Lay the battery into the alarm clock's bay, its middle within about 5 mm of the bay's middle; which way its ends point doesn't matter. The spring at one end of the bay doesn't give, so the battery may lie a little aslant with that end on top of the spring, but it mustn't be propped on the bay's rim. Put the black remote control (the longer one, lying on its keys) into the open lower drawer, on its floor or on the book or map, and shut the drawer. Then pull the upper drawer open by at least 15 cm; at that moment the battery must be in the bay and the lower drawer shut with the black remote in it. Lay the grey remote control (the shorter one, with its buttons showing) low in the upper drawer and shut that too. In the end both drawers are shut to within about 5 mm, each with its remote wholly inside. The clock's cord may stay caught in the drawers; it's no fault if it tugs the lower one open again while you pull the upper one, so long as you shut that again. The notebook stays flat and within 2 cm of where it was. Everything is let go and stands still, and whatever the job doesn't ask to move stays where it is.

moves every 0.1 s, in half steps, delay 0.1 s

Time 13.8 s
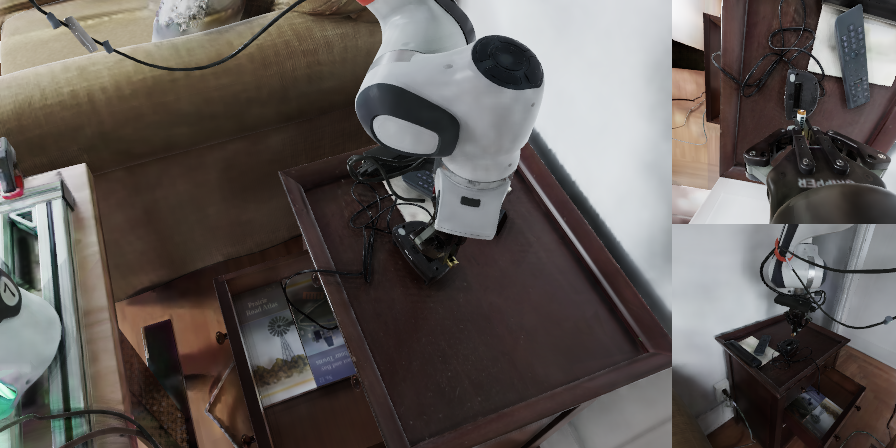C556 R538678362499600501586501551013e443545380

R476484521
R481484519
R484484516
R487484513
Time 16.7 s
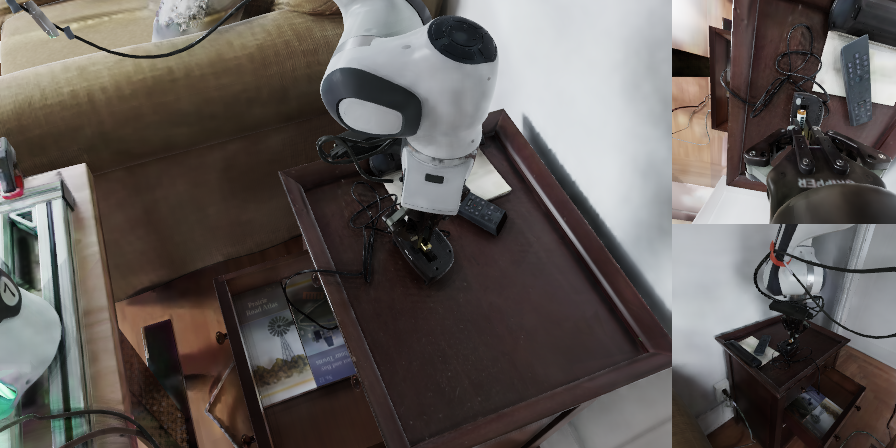C556 R530680368499600498586501552014e437543382

R519534506
R521532507
R519526506
R519524506
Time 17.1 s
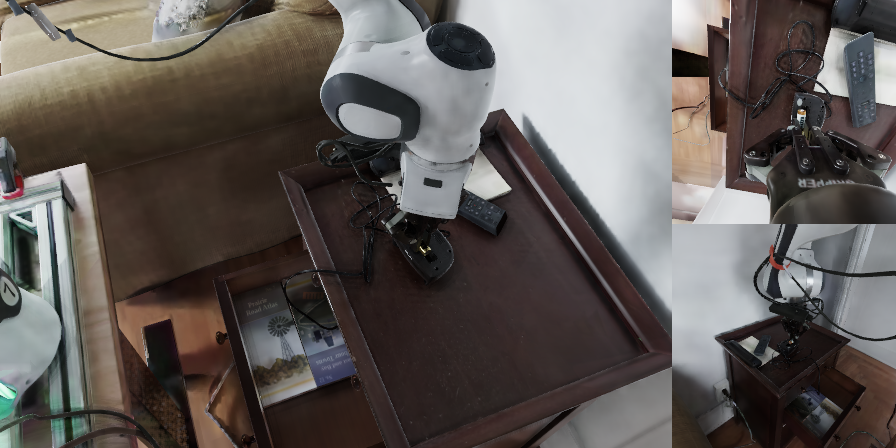C556 R530682368499600498586502551014e438544383

R519520506
R519520506
R519520506
R518518504
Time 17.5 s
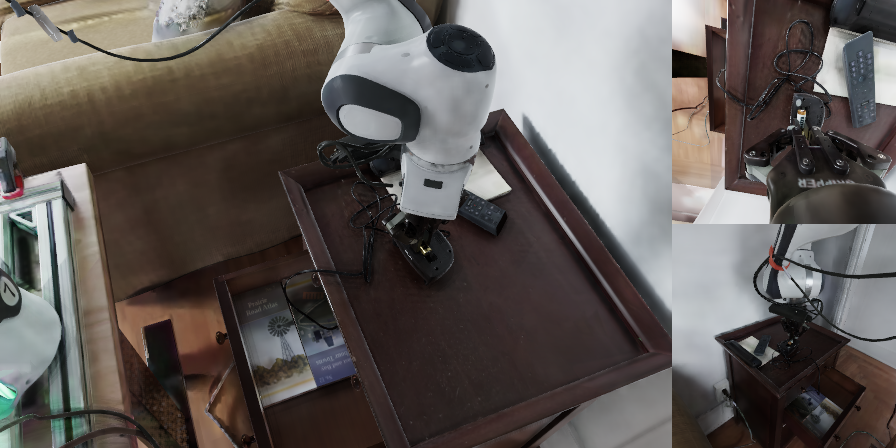C556 R531682369500600499586501550014e439545383

R512514502
R506508500
hold
hold
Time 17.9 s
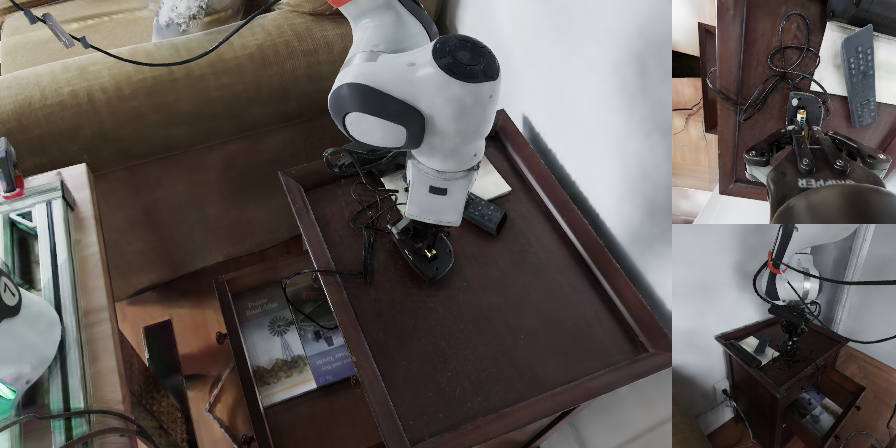C556 R533685369500600499586500550014e440547383

hold
hold
hold
hold
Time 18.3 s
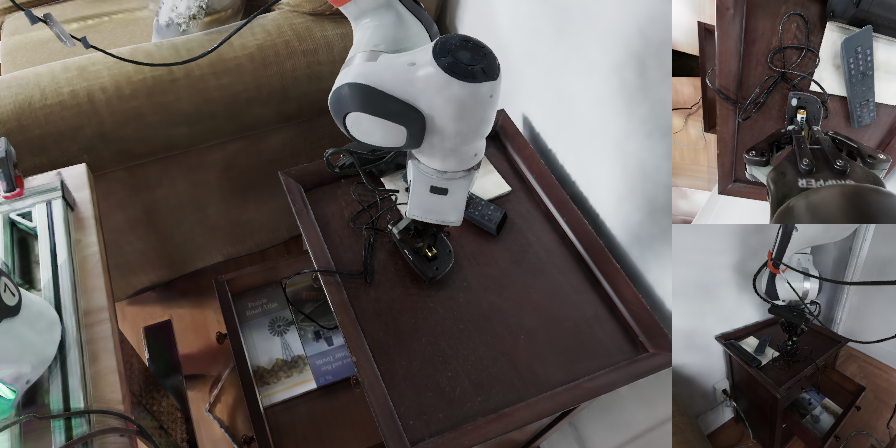C556 R533685369500600500586500551014e440547383

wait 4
R497498501499500502514
R497498501499500502511
R497498501499500502511
hold
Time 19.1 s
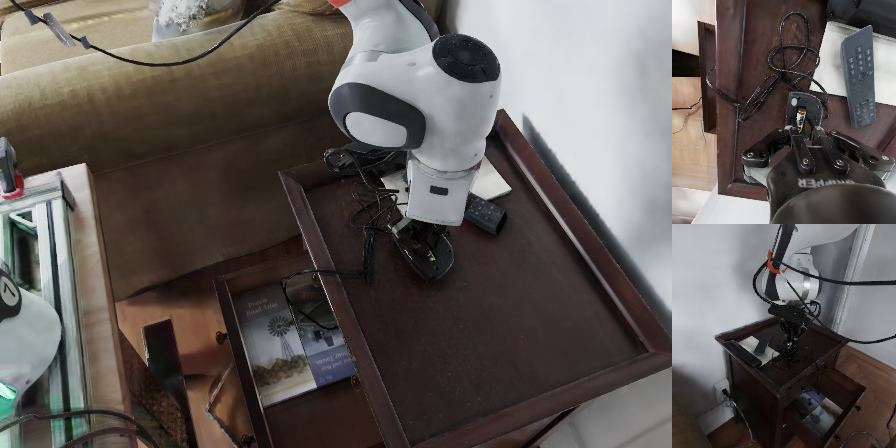C556 R533685369500600500586500551023e440547383

hold
hold
hold
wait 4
R500462500
